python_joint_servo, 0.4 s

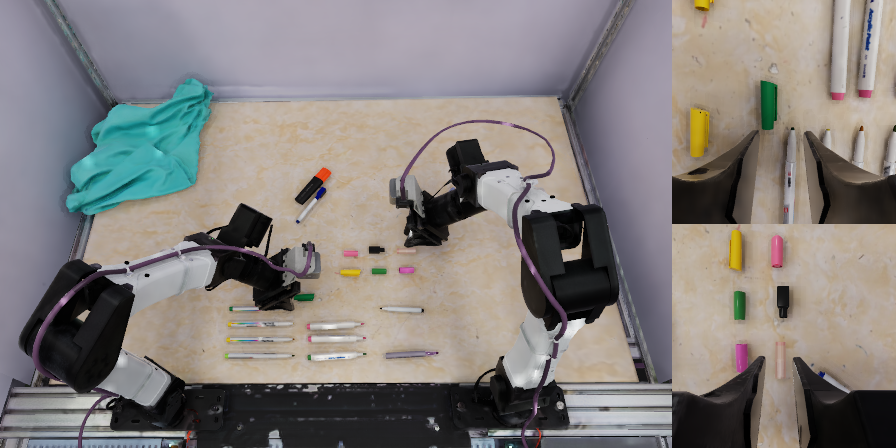R joints 10 101 65 -42 -48 -74, 318 -145 73, -1 76 -65, 100 -1 -2, 24. L joints -31 86 41 -21 34 46, 207 89 38, -2 -66 -75, -100 -5 8, 33. Camera -156 -26 969, 49 2 -87, 0 -100 -3
right.servo_j([0.175, 1.770, 1.134, -0.734, -0.835, -1.300])
right.gripper.move(0.024)
left.servo_j([-0.542, 1.508, 0.714, -0.362, 0.599, 0.811])
left.gripper.move(0.033)

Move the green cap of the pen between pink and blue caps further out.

left.servo_j([-0.530, 1.483, 0.722, -0.311, 0.622, 0.816])
left.gripper.move(0.034)
